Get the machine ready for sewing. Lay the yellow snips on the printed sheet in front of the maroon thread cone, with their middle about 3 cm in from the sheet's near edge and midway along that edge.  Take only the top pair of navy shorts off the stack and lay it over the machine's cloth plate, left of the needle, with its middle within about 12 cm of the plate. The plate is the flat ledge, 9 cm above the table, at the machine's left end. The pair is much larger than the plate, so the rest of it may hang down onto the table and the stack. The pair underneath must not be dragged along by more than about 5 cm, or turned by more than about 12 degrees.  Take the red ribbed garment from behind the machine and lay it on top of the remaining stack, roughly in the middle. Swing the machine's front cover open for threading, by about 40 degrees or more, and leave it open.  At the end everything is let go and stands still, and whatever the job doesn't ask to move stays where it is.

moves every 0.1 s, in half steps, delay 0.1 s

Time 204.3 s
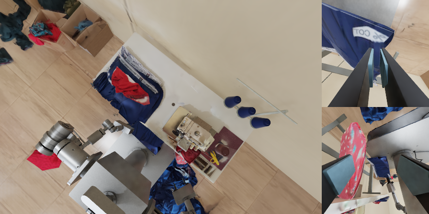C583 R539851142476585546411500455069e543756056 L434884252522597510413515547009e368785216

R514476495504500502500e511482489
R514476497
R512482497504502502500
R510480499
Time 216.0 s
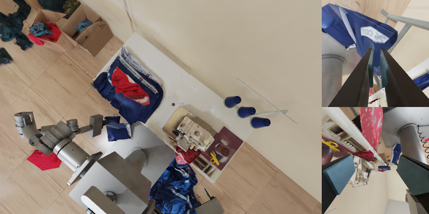C583 R567796143466567566411500455069e564718047 L398841260547584525524460588009e307750243

L530436500530506480492
L535428489528504476492
L535428489528504476492
L541434487528502478492e508488374
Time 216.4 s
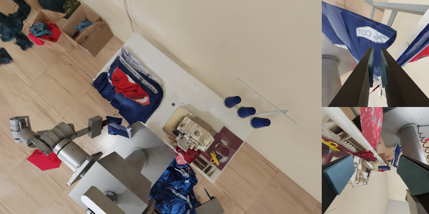C583 R567796143466567566411500455069e564718047 L405828261560570538524439575009e305746234

L544442481528500478492e526492352
L531466484515498487492
L523488484
L525490490
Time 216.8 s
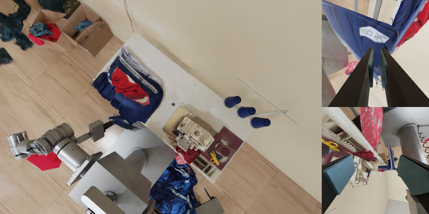C583 R567796143466567566411500455069e564718047 L413818257569556547516426565009e309746213

L525488490502500498492e514512479
L525488488e516510473
L523490488
L519492491502500498492
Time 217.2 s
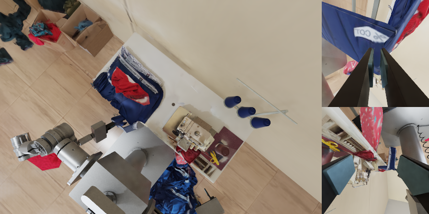C583 R567796143466567566411500455069e564718047 L418816255569555547516425564009e311748211

L521494492
L523496488
L525494488
L527494488
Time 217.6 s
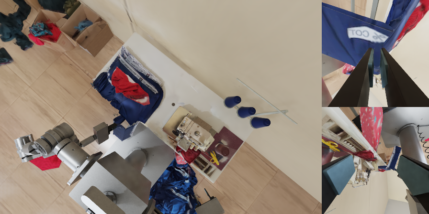C583 R567796143466567566411500455069e564718047 L423814253569554548515424563009e314752208

L527496486502500498492e522510472
L525496486e523508466
L519498490
L521496490
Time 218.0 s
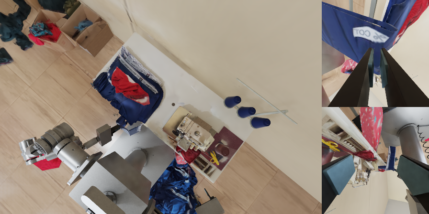C583 R567796143466567566411500455069e564718047 L428813250570553548515423563009e318754204

L525496488
L527494486500500498492
L525494488e523504470
L525496488e525502468
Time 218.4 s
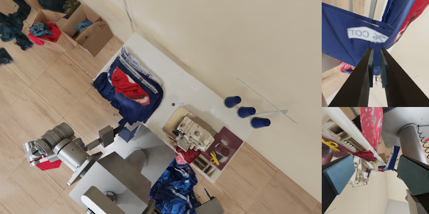C583 R567796143466567566411500455069e564718047 L433812248570553548514423563009e322756201

L523498488500500498492
L521496488
L521496488
L525496488
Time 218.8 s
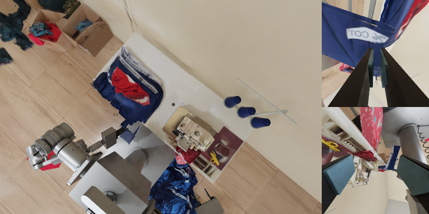C583 R567796143466567566411500455069e564718047 L437812245570552548514423563009e326757196

L525496488502500498492
L525494488e527500470
L525496488
L523498488
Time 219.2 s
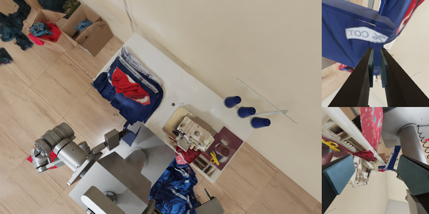C583 R567796143466567566411500455069e564718047 L443811242571551549513422562009e331759192

L519496488
L513496493
L512498495
L515498493
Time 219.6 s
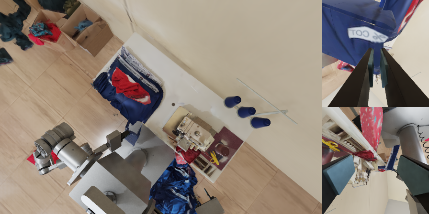C583 R567796143466567566411500455069e564718047 L446811241571551549514423562009e334759189

L515498493502500498492e518494477
L513498493e518492477
L510500495
L510498495
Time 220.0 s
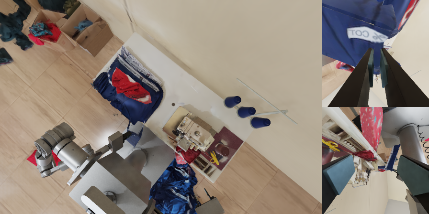C583 R567796143466567566411500455069e564718047 L449810239571550549513422561009e338758186

L508498495
L508498495
L508498497
L508498497
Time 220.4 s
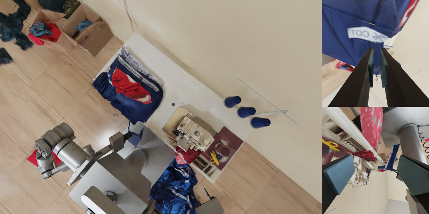C583 R567796143466567566411500455069e564718047 L451810238571550549513422561009e339758184

L506498497
L506498498e511492487
L506500498e511492485
L502500498
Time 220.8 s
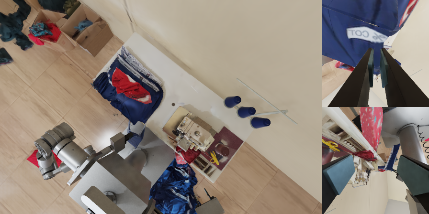C583 R567796143466567566411500455069e564718047 L453809237572550549513422561009e341758183

L504500496
L504500496
L504500498
L504500498
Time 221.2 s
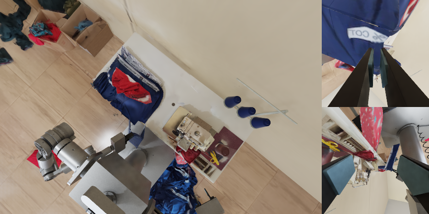C583 R567796143466567566411500455069e564718047 L453809237571550549513422561009e342758182

L504498498
L504498498
L504500498
L504500498
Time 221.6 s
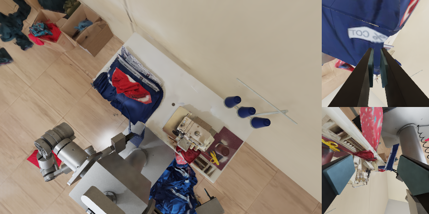C583 R567796143466567566411500455069e564718047 L454809236571550549513422561009e343757181

L504500498
hold
Le505494490
Le505494490
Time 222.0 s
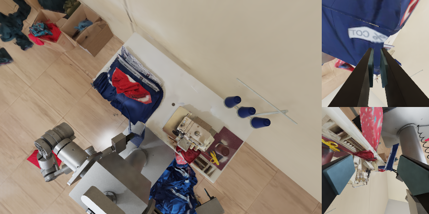C583 R567796143466567566411500455069e564718047 L455809236571550549513422561009e344757181

hold
hold
hold
hold
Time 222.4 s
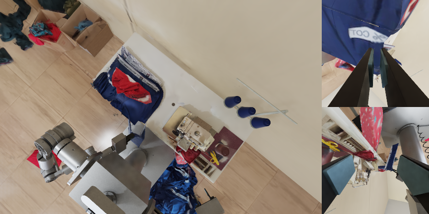C583 R567796143466567566411500455069e564718047 L455809236571550549513422561009e344757180

hold
hold
hold
hold
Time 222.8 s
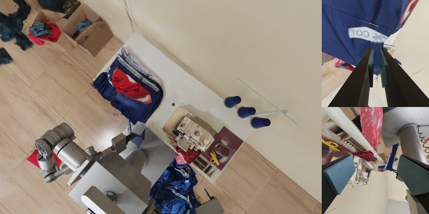C583 R567796143466567566411500455069e564718047 L455809236571550549513422561009e344757180

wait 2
L499496488
L498494478500502498492
L502496474498506496492
L510496475498510496492
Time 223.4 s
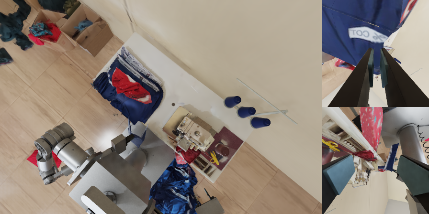C583 R567796143466567566411500455069e564718047 L455808233572549548513421561009e344755178

L512494475500510494492
L512494475500508494492e491502507
L516496479498510494492
L523494486499512492492
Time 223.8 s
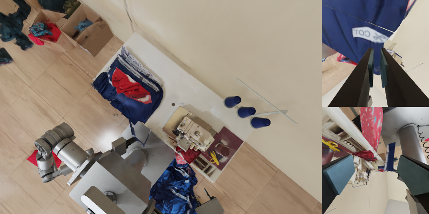C583 R567796143466567566411500455069e564718047 L458807228578546543514421560009e342756181

L525492488501512492492
L525492486501512492492
L521494490501510492492
L530484506492506501492
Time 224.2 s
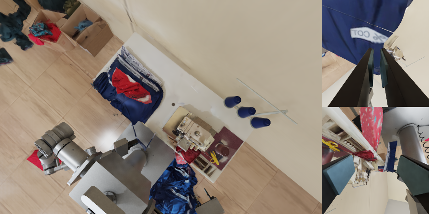C583 R567796143466567566411500455069e564718047 L463806225584542536515420559009e341764189

L540472521483504509492
L547458536483504509492
L543460542483502513492e580548525
L543456544485502511492e598534506
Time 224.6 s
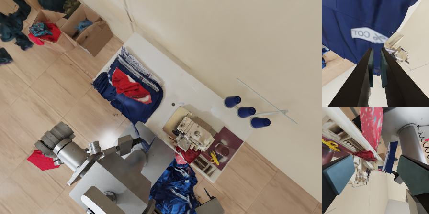C583 R567796143466567566411500455069e564718047 L470802229581553527523430568009e350775199

L541456541483500511492
L539454543483498511492
L540452545483498511492
L540448545489494513492
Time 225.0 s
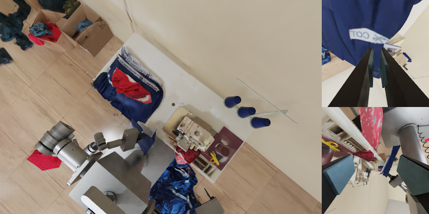C583 R567796143466567566411500455069e564718047 L478793238574565518531444577009e377780203

L541440543493492511492e646500552
L541438539493494511492e640494576
L540438545497494514492
L541436541495492514492
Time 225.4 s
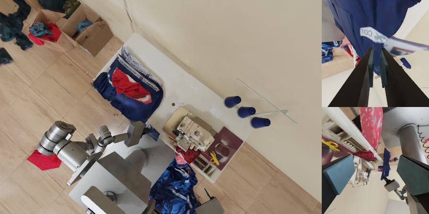C583 R567796143466567566411500455069e564718047 L485783246566573518533451581009e403779212

L539438539493494513492e616464628
L538438547499494510492e594458626
L538438549503494506492
L536440545505494506492
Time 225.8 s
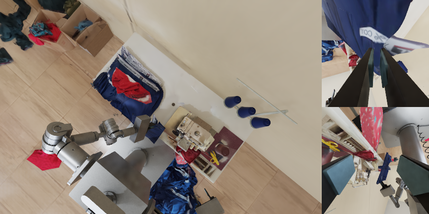C583 R567796143466567566411500455069e564718047 L493770256557580519533457584009e428769234

L537442541505494506492e556440577
L537442541505496506492
L535444543505496506492
L535444541505494506492e537432565
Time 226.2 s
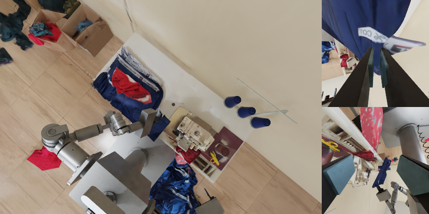C583 R567796143466567566411500455069e564718047 L500760264552582523532456584009e438758247

L535444543505494506492e533428569
L520466528504498502492
L505488508
hold
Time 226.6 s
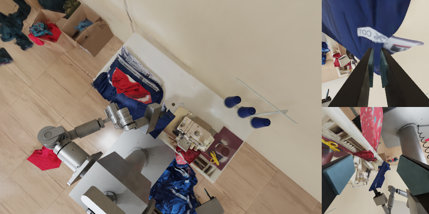C583 R567796143466567566411500455069e564718047 L505751270549583526532455584009e444747256

hold
Le496494528
Le491484555
L500500504e488478567
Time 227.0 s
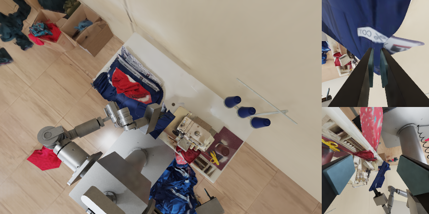C583 R567796143466567566411500455069e564718047 L505751269549583525532456584009e443746260

Le486472569
L495502508e484464575
L493502511e482456579
L491506509e481448581
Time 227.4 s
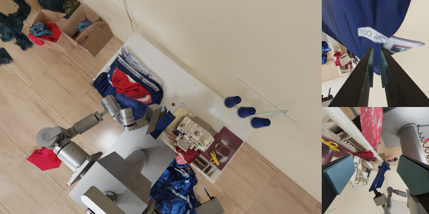C583 R567796143466567566411500455069e564718047 L506751269550583525532455583009e441742270

L492506505e479442581
L492506505e480436577
L490508505498496504492e478430572
L490508505498496504492e476424570
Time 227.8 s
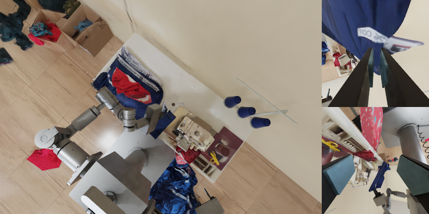C583 R567796143466567566411500455069e564718047 L506750269550582527532454583009e439734281

L490508505498496504492e477418564
L490506505498496504492e475414558
L490506505496496504492e476412550
L490508505496496504492e479428538
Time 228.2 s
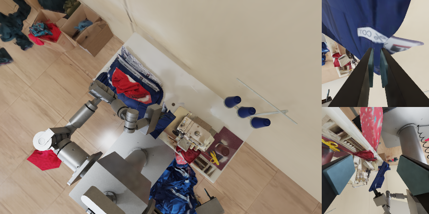C583 R567796143466567566411500455069e564718047 L506750269550582527532454582009e436722290

L492506505498496504492
L494506503
L494506500
L496504500
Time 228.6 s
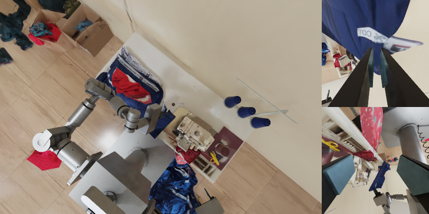C583 R567796143466567566411500455069e564718047 L505752270548583527532455583009e434717293

hold
hold
hold
hold
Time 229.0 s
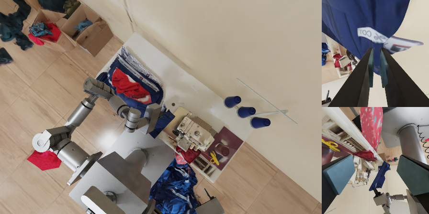C583 R567796143466567566411500455069e564718047 L505751270548583527532455583009e434715294

hold
hold
hold
L500482500
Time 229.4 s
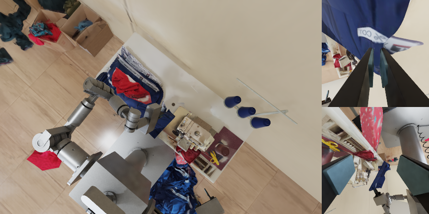C583 R567796143466567566411500455069e564718047 L505751270548584527532455583009e433714294

L500466502498500498492
L500442504
L500426504496502498492
L498420506496504496492
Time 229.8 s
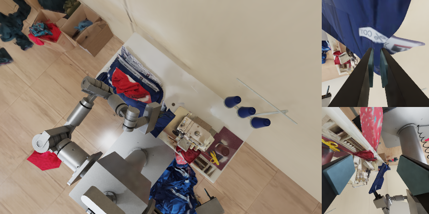C583 R567796143466567566411500455069e564718047 L505743270549583525531456584009e433709295

L493420511498504498492
L486424519500512498492
L482426527500520498492
L477428530500520500492
